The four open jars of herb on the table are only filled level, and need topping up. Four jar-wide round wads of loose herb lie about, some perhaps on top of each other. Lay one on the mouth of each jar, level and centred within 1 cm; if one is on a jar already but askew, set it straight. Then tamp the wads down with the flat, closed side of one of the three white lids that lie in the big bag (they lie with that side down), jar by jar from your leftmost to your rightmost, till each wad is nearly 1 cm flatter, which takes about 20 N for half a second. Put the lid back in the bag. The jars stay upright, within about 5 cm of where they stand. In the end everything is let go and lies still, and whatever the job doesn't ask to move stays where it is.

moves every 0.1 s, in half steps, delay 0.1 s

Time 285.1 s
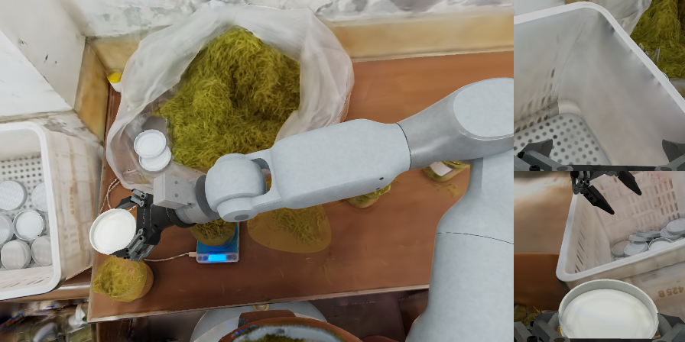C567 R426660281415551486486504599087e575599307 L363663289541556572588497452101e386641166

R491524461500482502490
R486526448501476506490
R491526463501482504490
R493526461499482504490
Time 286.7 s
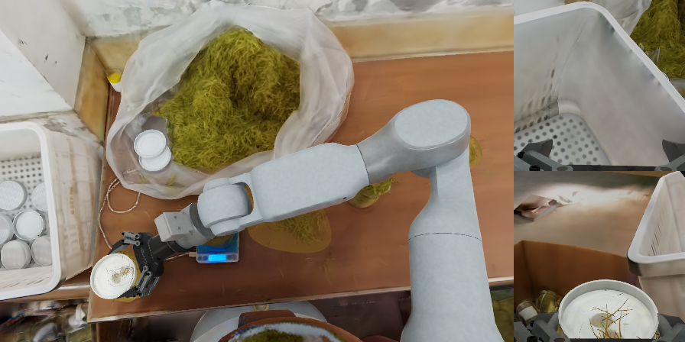C567 R423677263419545463459500591088e567616309 L363663289541556572588497452101e386641166

R512538502
R514540502
R514540504
R514538504501500494490
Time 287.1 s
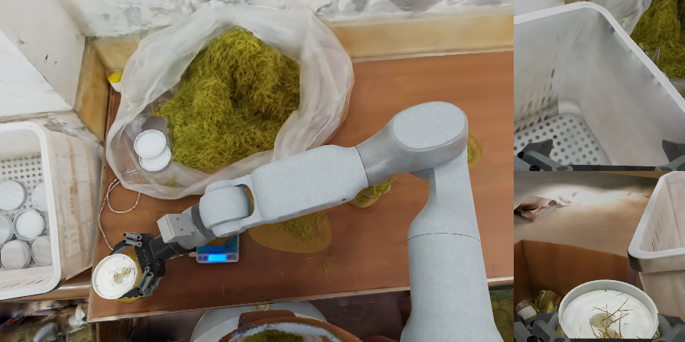C567 R423679263418544463459500591088e567617309 L363663289541556572588497452101e386641166

R514534504501500494490
R514532504499502492490
R514532504499502492490
R514532502499502492490
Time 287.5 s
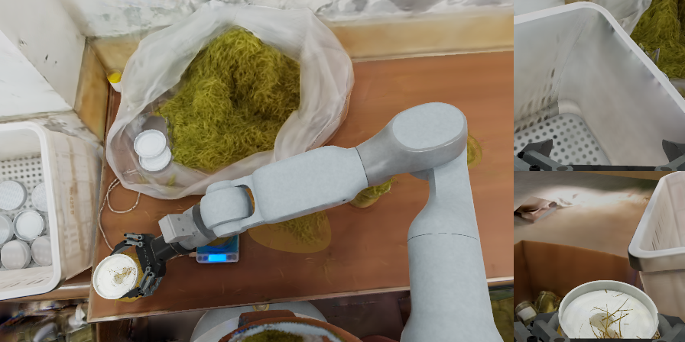C567 R423679263418544463459500591088e567618309 L363663289541556572588497452101e386641166

R514532502501500492490
R514532502501500492490
R514532504501500492490
R514532504501500492490
R514532504499502492490
R514532504499502492490
R514532502501500492490
R514532502501500492490
R514532504501500492490
R506514503501502492490
R500496502501502492490
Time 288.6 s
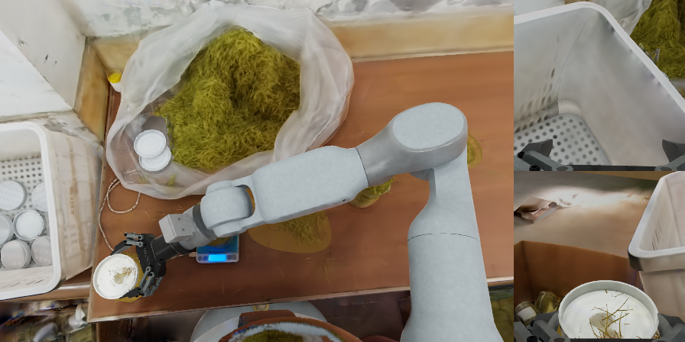C567 R423679264418544463459500591088e568617309 L363663289541556572588497452101e386641166

R524468515501500494490
R547440528
R563428544
R571434541
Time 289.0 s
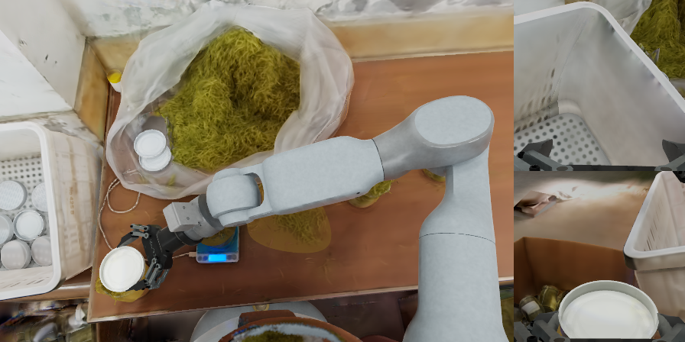C567 R429672267420547463459502591088e574611308 L363663289541556572588497452101e386641166

R569450541
R558458536
R553464531
R556478535
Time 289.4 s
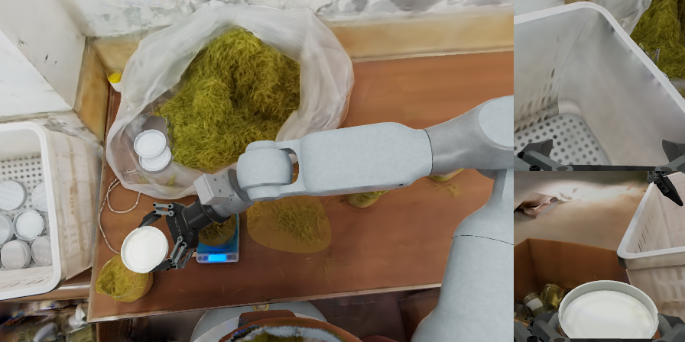C567 R443663275420547463459502591088e589604302 L363663289541556572588497452101e386641166

R560492538
R560500538
R558508540
R559514542
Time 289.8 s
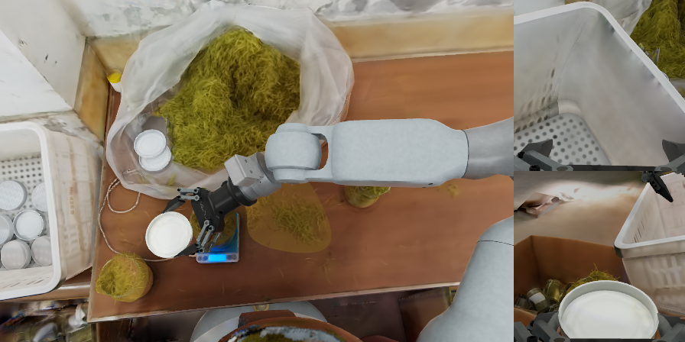C567 R455661282420547463459501591088e600602296 L363663289541556572588497452101e386641166

R559520542
R559520542
R559520540
R556520539
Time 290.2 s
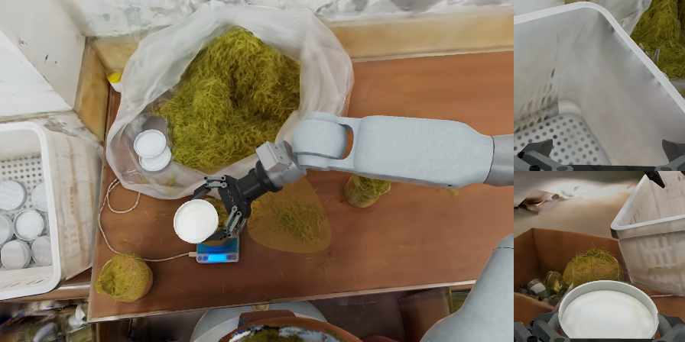C567 R467664289420547463458501591088e608603291 L363663289541556572588497452101e386641166

R533512526
R513526512
R502538502
R500536500
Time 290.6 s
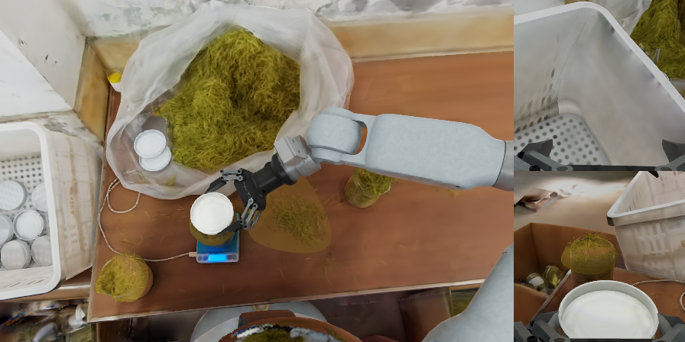C567 R473668293420547463459501591088e611604288 L363663289541556572588497452101e386641166

R500526500
R502524502
R504524501
R504518501
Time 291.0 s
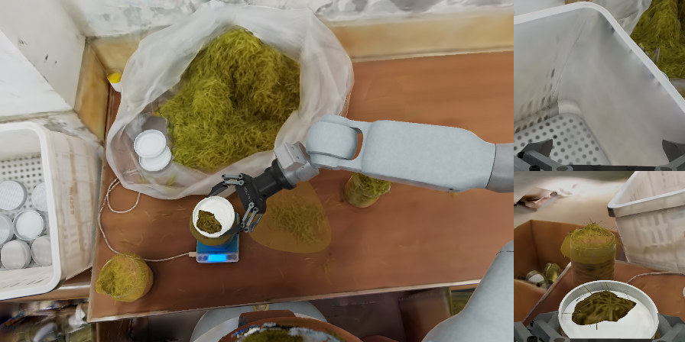C567 R473673293419546463459501591087e611606289 L363663289541556572588497452101e386641166

R506522501
R508526501
R508530499
R510534499
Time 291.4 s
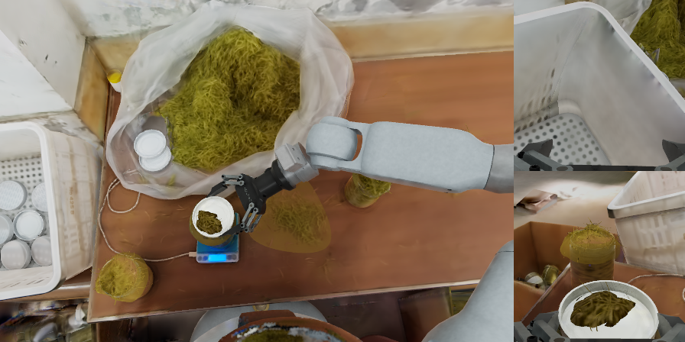C567 R472674293419545463459500591087e611607289 L363663289541556572588497452101e386641166

R510536499
R510532499499502494490
R510528499499500494490
R510524499
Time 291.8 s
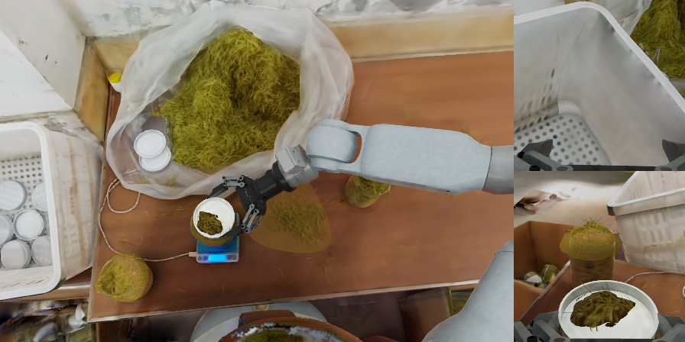C567 R473675293418545464459499591087e611608289 L363663289541556572588497452101e386641166

R510524499
R510522499
R510522499
R508522499
R508522499
R508522499
R510522499
R510522499
R508522499
R508522499
R508522499
R504510501
R498496502
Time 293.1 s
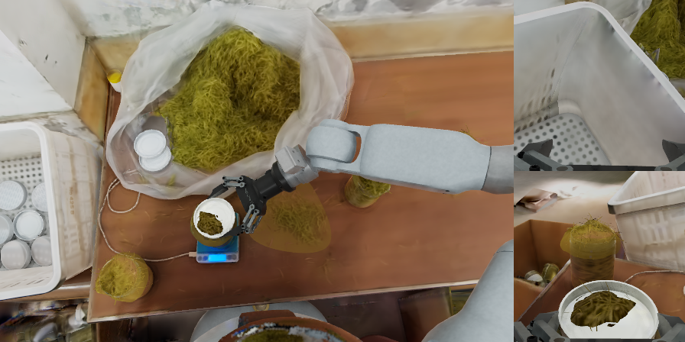C567 R473676293419545463459500591087e611607289 L363663289541556572588497452101e386641166

R498450504499512496490
R499404504500522498490
R500424498502512502490
R499472492
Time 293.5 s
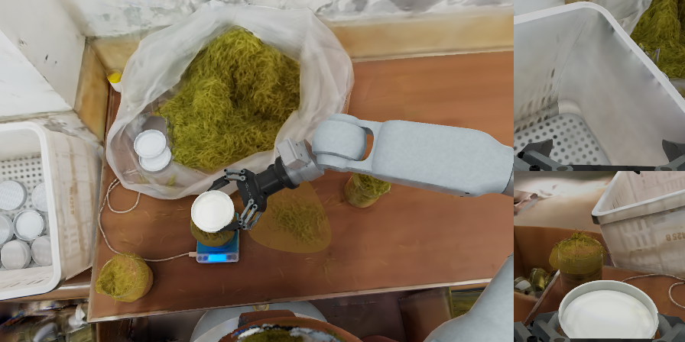C567 R473665294417547471468502595087e614604285 L363663289541556572588497452101e386641166

R499502496
hold
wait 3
R511500509500502500490e507498493
R541500541500506500490e521498476
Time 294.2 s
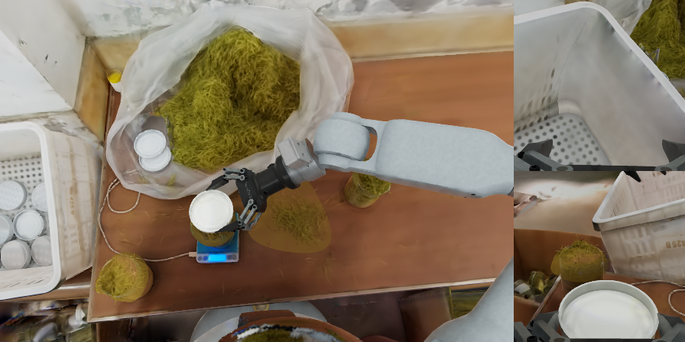C567 R473664293417547470467502595087e616603283 L363663289541556572588497452101e386641166

R584500581500512502490e542498455
R631504615502518502490e555498432
R674508625502520500490e563500415
R709510617502522500490e565504403
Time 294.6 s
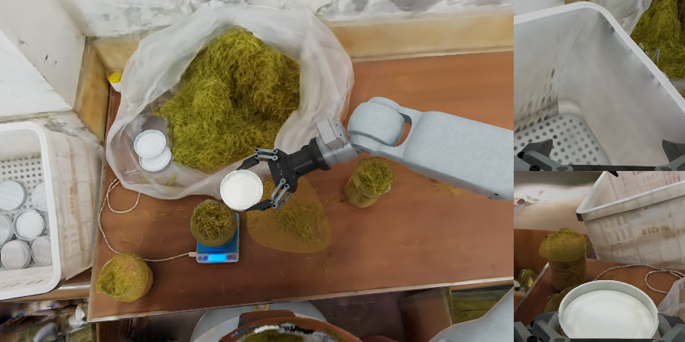C567 R492664308414545476473502596087e624603274 L363663289541556572588497452101e386641166

R734516594502522500490e560508393
R744524561502522498490e552512392
R732528529501520496490e541516396
R703528503501516496490e532516409
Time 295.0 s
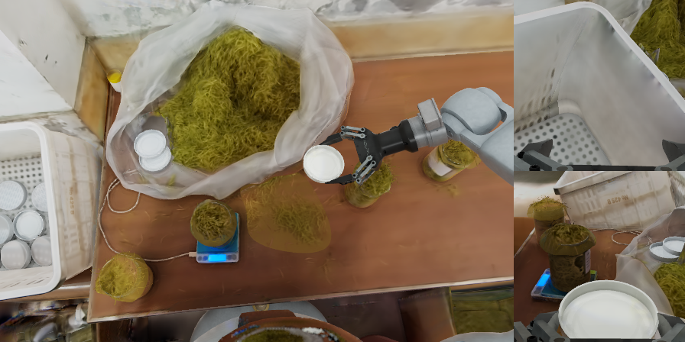C567 R538668321412545487485501599087e635604254 L363663289541556572588497452101e386641166

R656524491500514498490e521514430
R596516490500510498490e511508457
R541506497e504504482
R510498503
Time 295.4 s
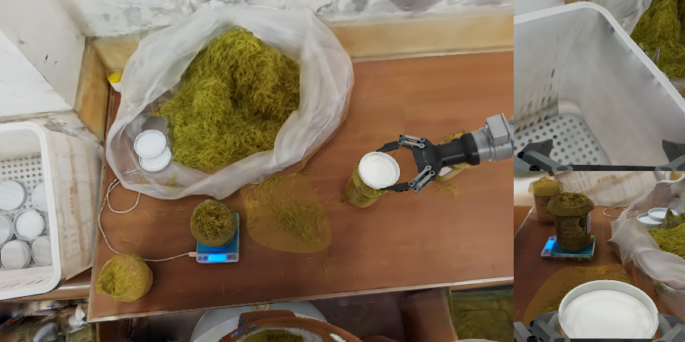C567 R564672319412547493493501600087e639607241 L363663289541556572588497452101e386641166

R502498502
hold
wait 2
R502518502
R502534500
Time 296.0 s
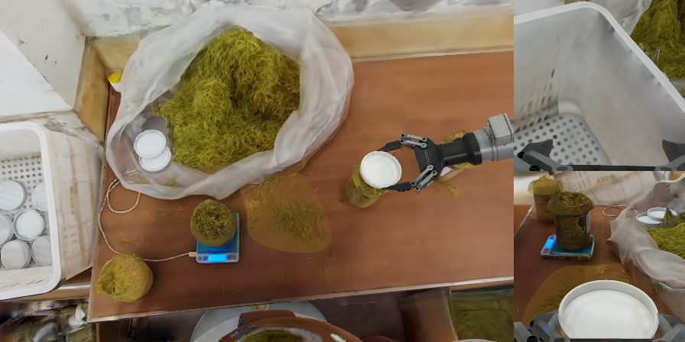C567 R564672320412547493493501600087e639607241 L363663289541556572588497452101e386641166

R502530498
R502526498
R502524498
R504526497
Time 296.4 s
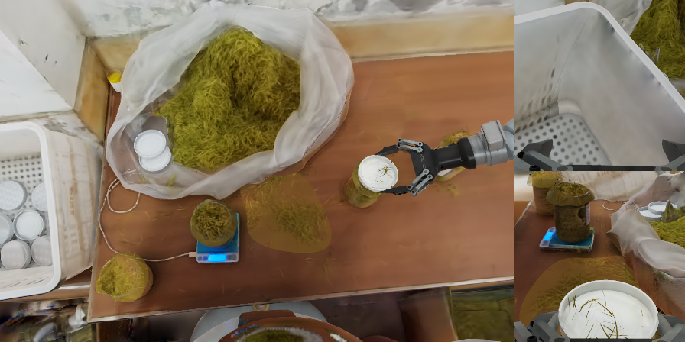C567 R565677320412547494493500600087e639607242 L363663289541556572588497452101e386641166

R504520497
R507524493
R507528491
R507530491
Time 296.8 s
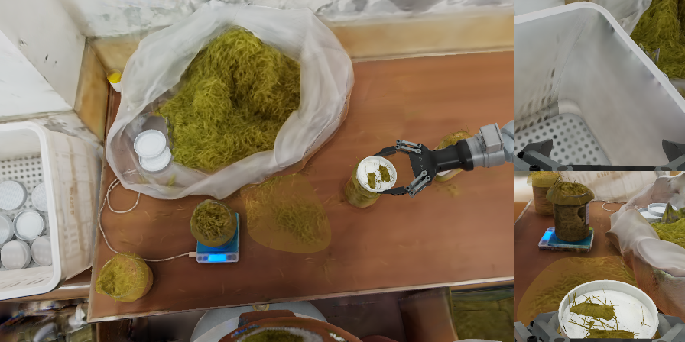C567 R564679320411546494493499600087e638607243 L363663289541556572588497452101e386641166

R509530489
R509532489494500497490
R510530487494500497490
R510526487495500495490
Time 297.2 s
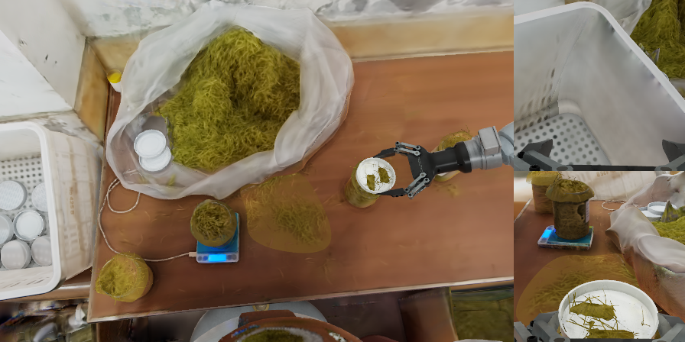C567 R565680320411545494493499600087e638607243 L363663289541556572588497452101e386641166

R510524487495500495490
R509524489495500495490
R509524489495500495490
R510524487495500495490
R510524487497500496490
R510524487497500496490
R510524487495500495490
R510524487495500495490
